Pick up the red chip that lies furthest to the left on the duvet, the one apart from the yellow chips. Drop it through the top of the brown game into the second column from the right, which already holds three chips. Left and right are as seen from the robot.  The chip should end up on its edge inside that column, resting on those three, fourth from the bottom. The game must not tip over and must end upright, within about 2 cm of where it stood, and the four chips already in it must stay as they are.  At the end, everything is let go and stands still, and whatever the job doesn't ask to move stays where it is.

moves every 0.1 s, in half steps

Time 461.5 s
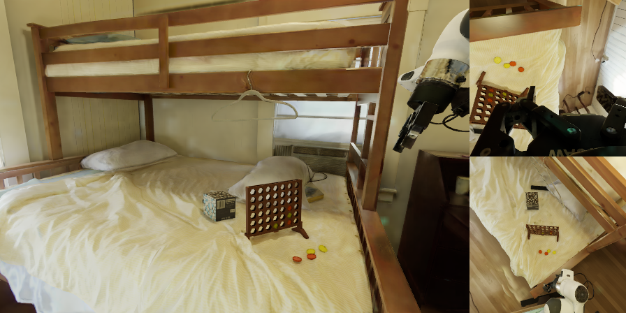C512 R607527392460591493457474413088e684475289

R489522509500498498465
R478542520500498498465
R465564533502496496467
R457578543504492494477
R454584549505490492486
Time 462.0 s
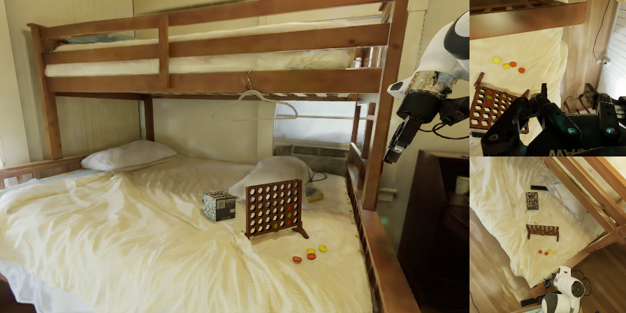C512 R602535394462592492457475413055e682472293

R467564542505490492500
R469564544505490492500
R468564548507488490500
R462572553507488490500
R471558544507488492500
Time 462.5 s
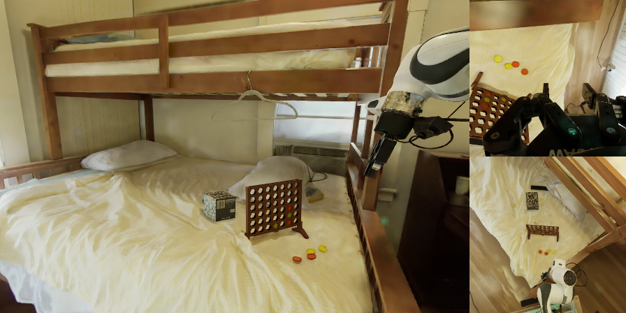C512 R595547401467594492460478411053e676465303

R468562546507488492500
R466564550507488492500
R460568555507486490500
R468554546505488492500
R464556549505488492500
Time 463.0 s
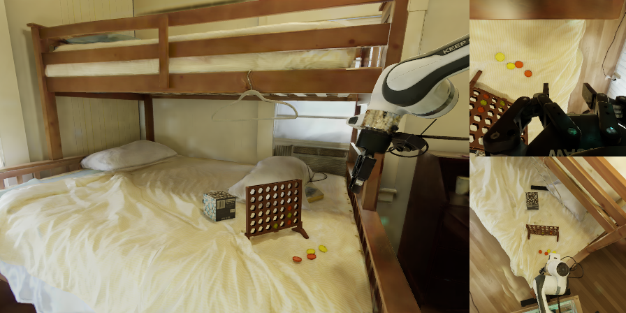C512 R589559406473596492464482408053e667460314

R462558555505488492500
R453564561505488492500
R462550551502490494500
R460554555502490494500
R458558557504488494500
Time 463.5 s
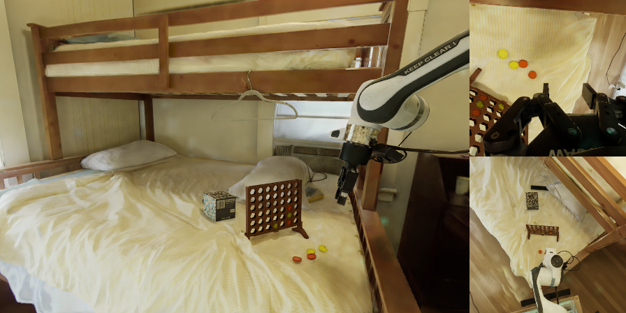C512 R583570412478597492468485406053e655457325

R451566563505488492500
R460554553504490494500
R460560553505488492500
R458564555505488492500
R455572559505486492500
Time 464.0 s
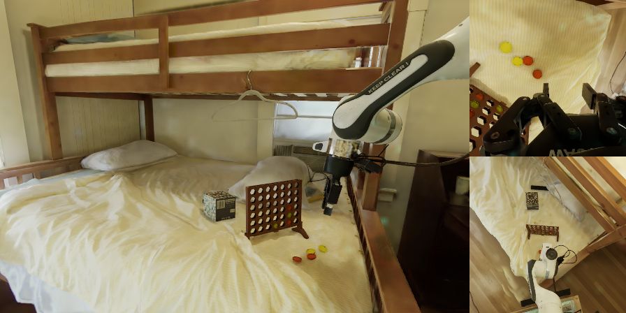C512 R576581418484598492473488404053e640457334

R462556551503488492500
R464564553503488492500
R462568553505488492500
R458578555505486492500
R464562547504488494500
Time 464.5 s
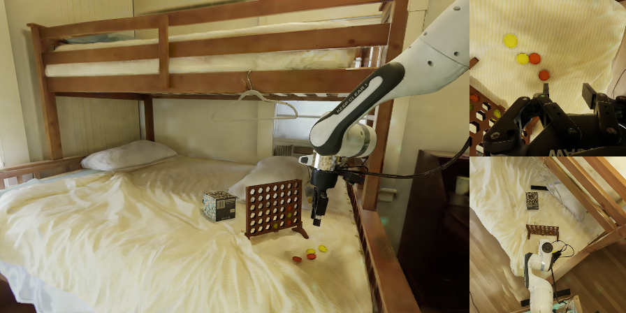C512 R572594423490599491478489403053e624461342

R465570543504490496500
R465570541504494498500
R467568538504494500500
R471564536504494500500
R478548532
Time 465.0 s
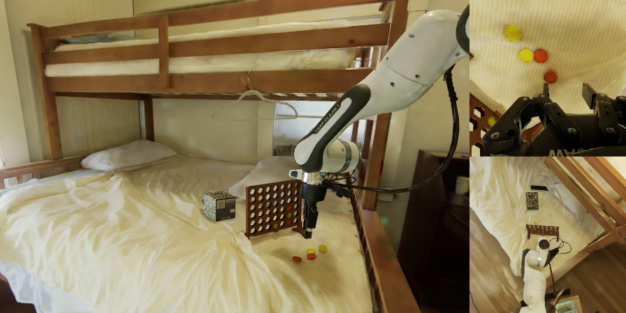C512 R567606427493599492481491402053e611467348

R482538529
R486530527
R486526523
R486522521
R487520519
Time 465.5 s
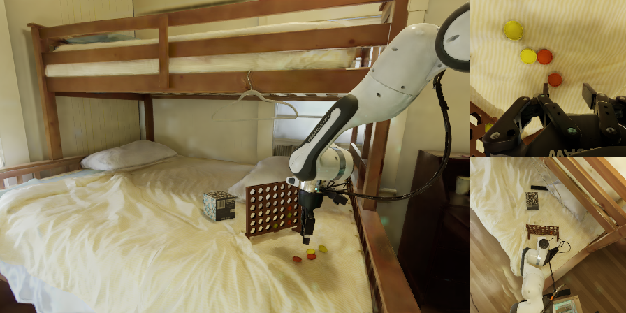C512 R567612428494599492481491402053e607470351

R487520519
R487520519
R487518519
R489514517
R489508517
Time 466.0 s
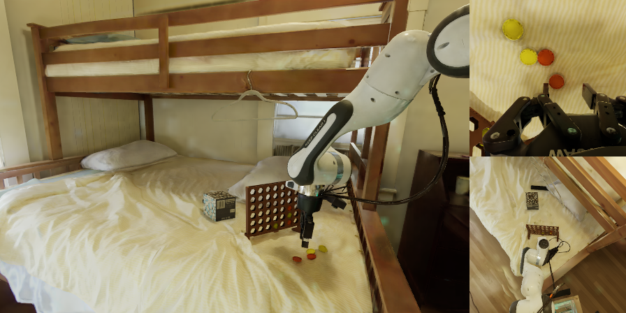C512 R567615428494599492481491402053e605472353

R489502517
R487500517
R487498517
R491500513
R495500510
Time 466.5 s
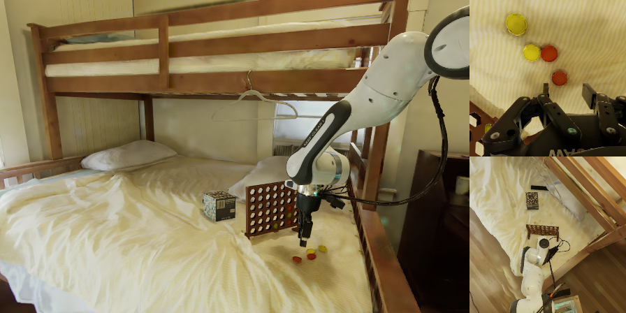C512 R565615430492599493482491402053e605473353

R498502504
hold
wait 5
R496508502494494494500
R490518501487486487500
R486534501478476478500
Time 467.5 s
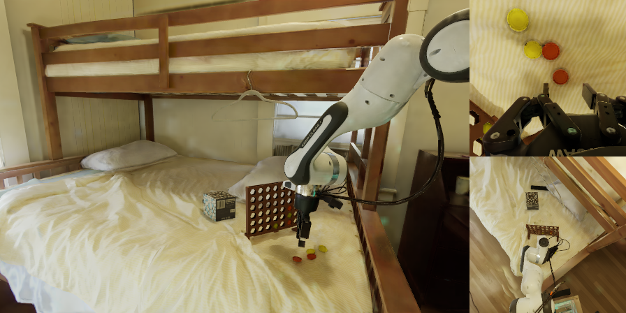C512 R564617430494599490485490402053e603475355

R486546503472468472500
R490556503476472474500
R496558506480478478500
R504552504483484483500
R508536503487488487500
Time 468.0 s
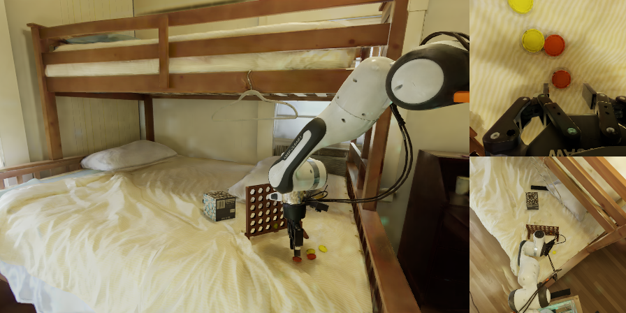C512 R561626430506598479497479402053e594484361

R510524503491492489500
R510514499495494492500
R508510497494496494500
R508508495496496494500
R508504495496498496500
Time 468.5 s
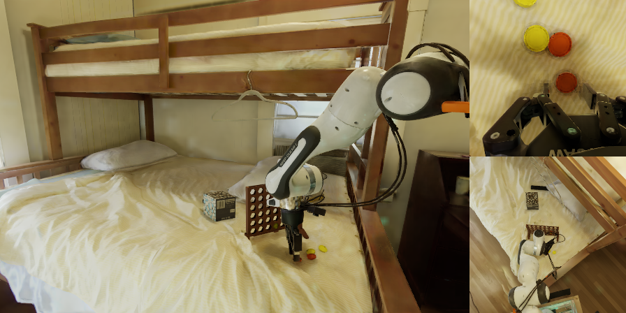C512 R560631430508597477499477403053e592488363

R510506497496498496500
R510508497
R508506499
R508504499
R506502500
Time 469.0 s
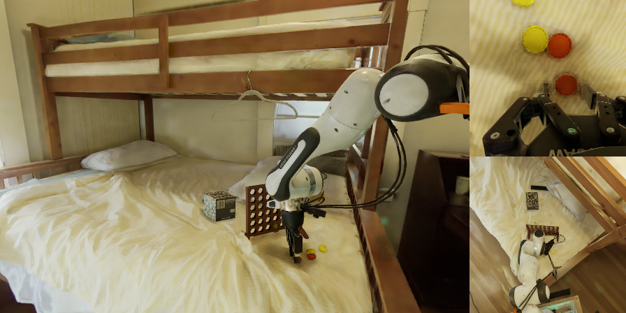C512 R561632429509597477499477403053e592489363

R506500500
R506500500
R506500500
R506500498
R508500499
R506500498
R506500496
R506500496
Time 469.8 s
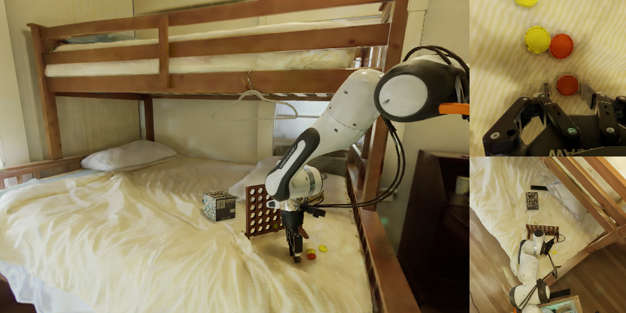C512 R561632430510597476500476403053e592489364

R504500496
R504500496
R502502496
hold
hold
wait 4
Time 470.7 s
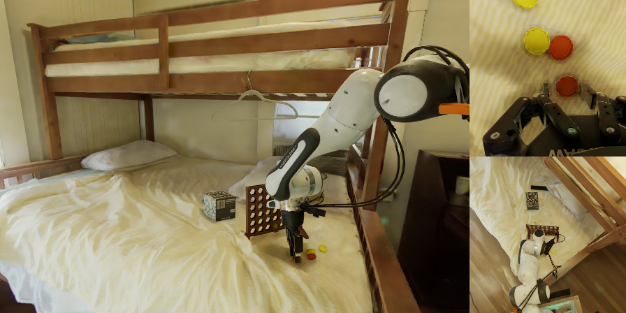C512 R561632429510597476500476403053e592489364

hold
hold
R502500498500500498460
R500500498500500498460
R500500496500500500460
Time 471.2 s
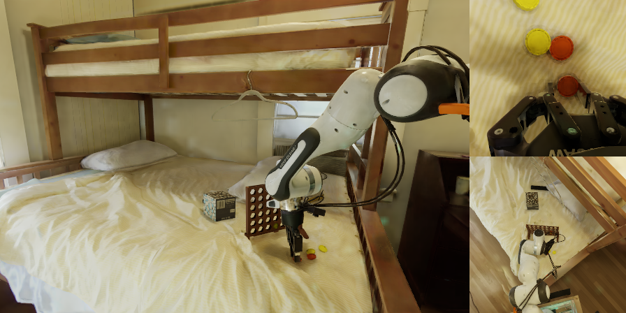C512 R562632430511597477499477403036e592489364

R500502494498500500460
R501502492498500500469
R501502492498500500470
R500502494500500500470
R500502494500500500470
R500502494
R500502494
R500502494
R500502494
R500502494
R500502494
R500502494
R500502494
R500502494
R500482498
R500462500502502500490
R501440508514512501490
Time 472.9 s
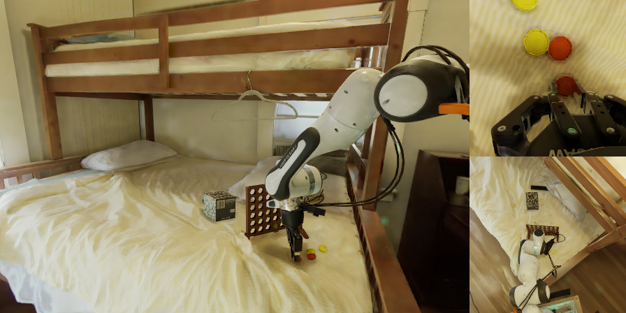C512 R562631429511596476498476403030e592488363

R503418518526524504490
R502404530535530509490
R501396534543534513490
R503396534545534515490
R506400533547534518490
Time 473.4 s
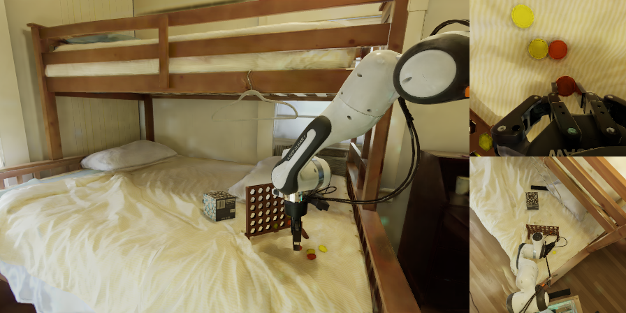C512 R562621434507600493479494402030e595480356

R504402532547532522490
R504404532544532523490
R504404532544530525490
R503404534544530527490
R503406534544528529490
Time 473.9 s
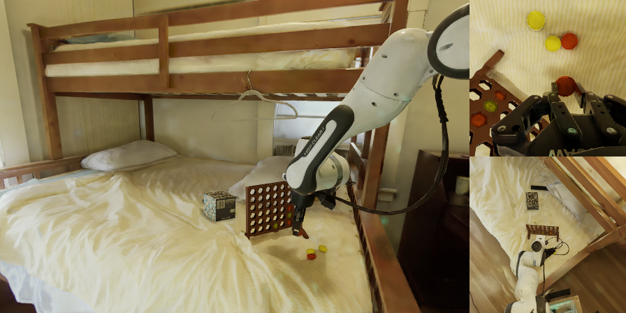C512 R563610440497598518460516410030e601472348

R503406534544528531490
R503406536542526533490
R501406536541526535490
R501406538541524537490
R503406538539524539490
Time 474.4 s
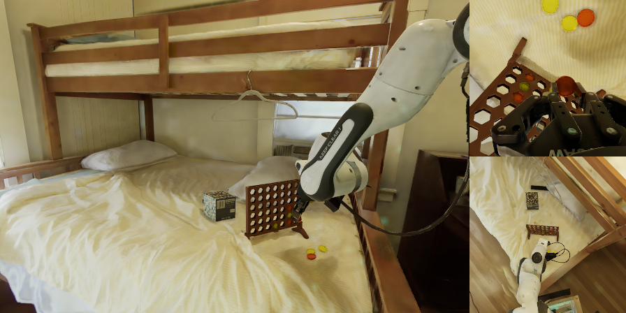C512 R563599447487589543442528423030e606468344

R503408538539524541490
R503406540537524543490
R505404544537524543490
R509402547535524545490
R506402549535520545490
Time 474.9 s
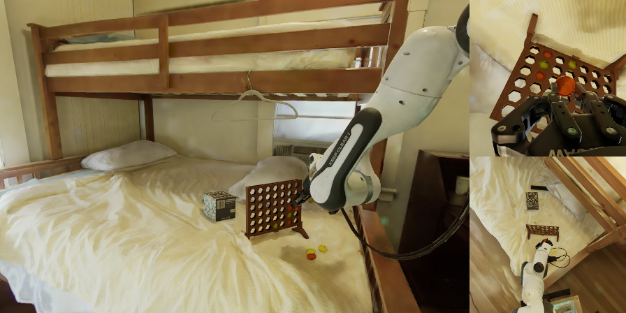C512 R564589453476574563425527440030e610467348

R504402548535520547490
R504404548533518547490
R504408550530518548490
R502412556530516548490
R501416560528516550490
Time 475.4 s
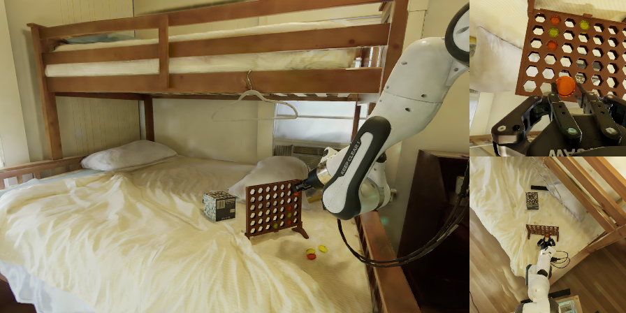C512 R564577460467555576413512453030e613469353

R498412580523512540490
R492408600520508530490
R489418593517504519490
R488434575515502513490
R488456555512500507490
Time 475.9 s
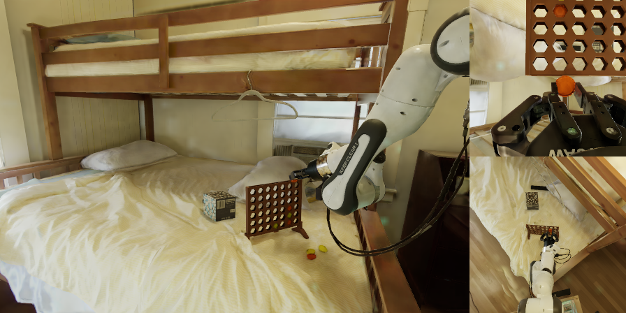C512 R564568471464545581409502458030e613471358

R487468545508500505490
R487472541508500503490
R491470537508500503490
R495468534508500503490
R498468530506500502490
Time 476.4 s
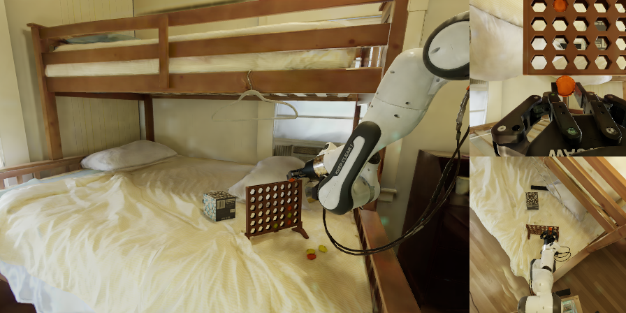C512 R563569474463545582409502458030e612473360

R500466526506500502490
R498466524506500502490
R498466522506500502490
R498470520506498502490
R501478512
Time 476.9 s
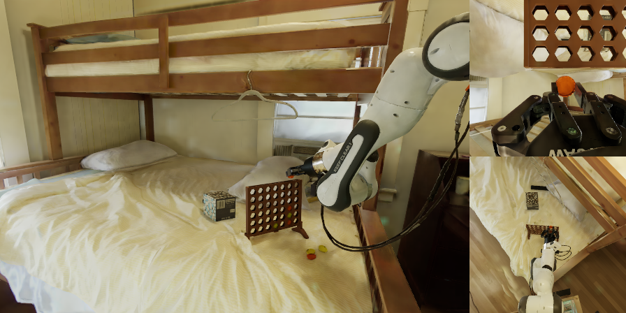C512 R562566477463543582409502458030e612473361

R502488504
R502494498
R498498494
R498498494
R500498494
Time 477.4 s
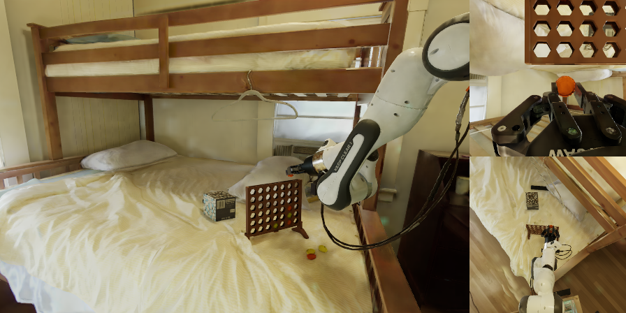C512 R562565478462542583409502458030e613473361

R502498496
R502498496
R502498496
R502498496
R502500496
R502500496
R502502496
R502502496
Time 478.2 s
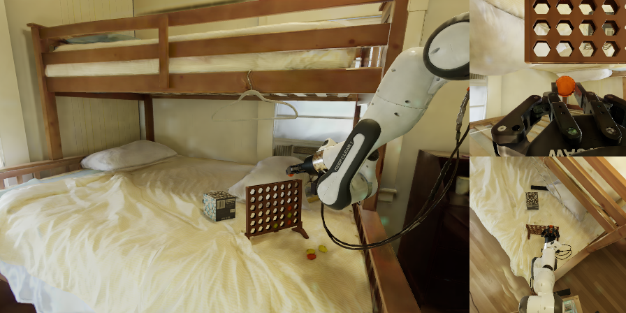C512 R562565477462542583409502458030e613473361

hold
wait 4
R498508506
R495518512
R495518514
R495524516
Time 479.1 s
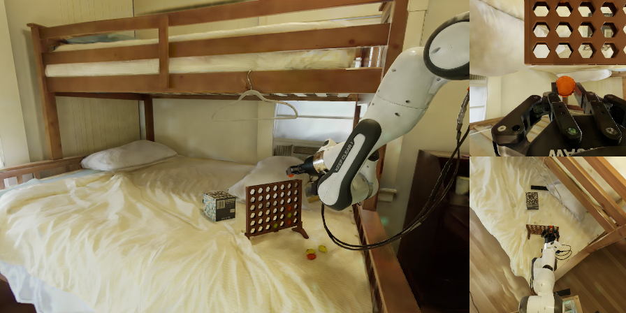C512 R562565477462542582410502457030e613473361

R495526518
R494526522
R492524523
R492520525
R490518527
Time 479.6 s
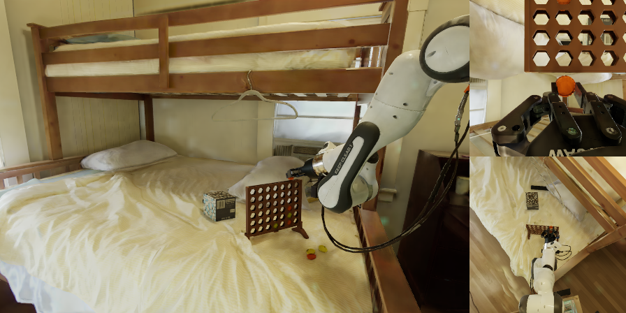C512 R562568477462544582409502458030e612474362

R490516527
R490516527
R490516525
R490516525
R492516521
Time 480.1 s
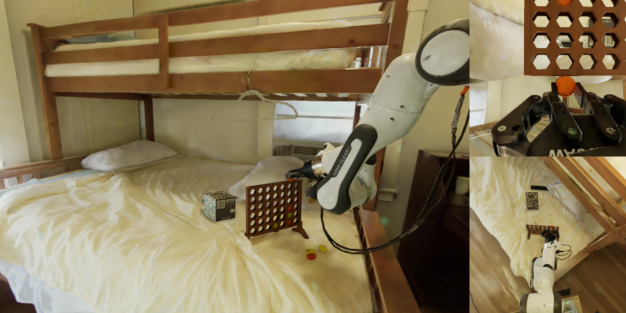C512 R562570478463544582409502458030e612475363

R493516517
R495516518
R495516518
R495516518
R495516518
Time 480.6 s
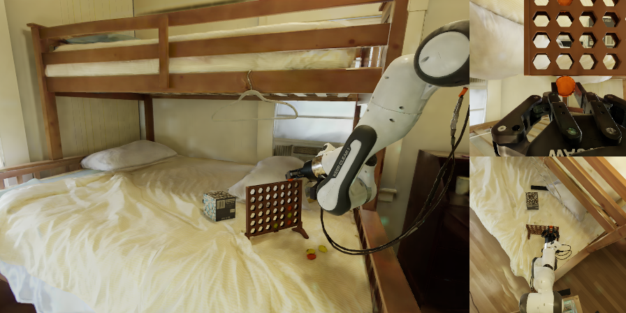C512 R562570478462543582409502458030e611475363

R493516517
R493516516
R495514512
R495512508
R496504506
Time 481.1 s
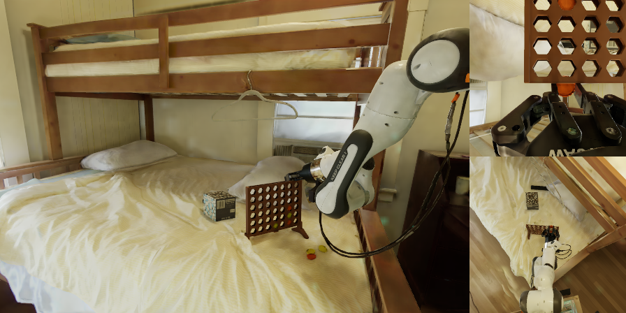C512 R562573479462543582409502458030e610477365

R496494506
R498492502
R500492500
R500494500
R502496498
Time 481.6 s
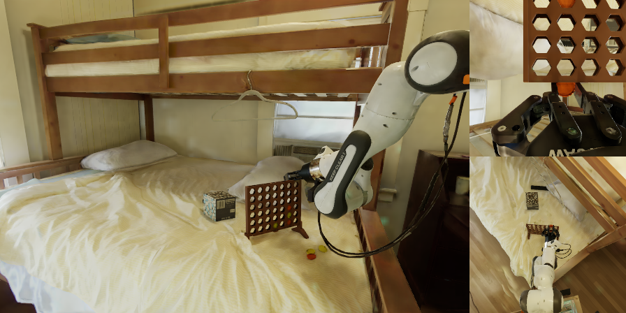C512 R561572480462542583409502458030e610478366

R502496498
R502498498
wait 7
R500498498500500500516
R500498498500500500516
R500498498500500500516
R500498498500500500509
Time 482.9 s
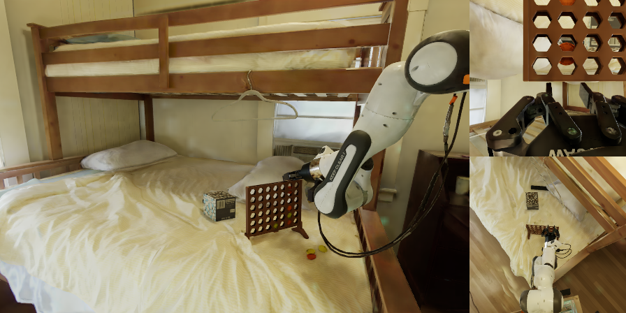C512 R561572480462542583409502458046e610478366

hold
hold
hold
hold
hold
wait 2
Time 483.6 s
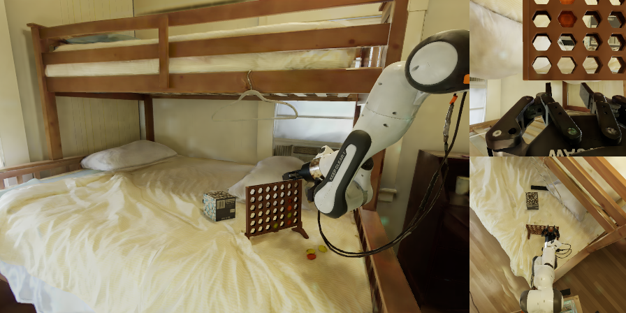C512 R561572480462542583409502458046e610478366

R505496490498502500540
R509490483500502500540
R519482463500502500540
R526474446500500500531
R531464430500500500522
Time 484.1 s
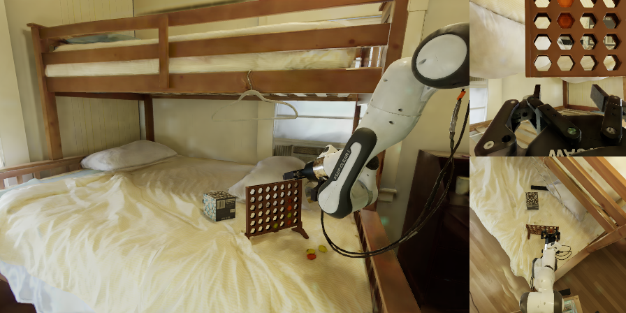C512 R563570476462541583409501458079e612475363

R536454420498500498513
R532444426
R529436436
R523452458
R518474473498502494500
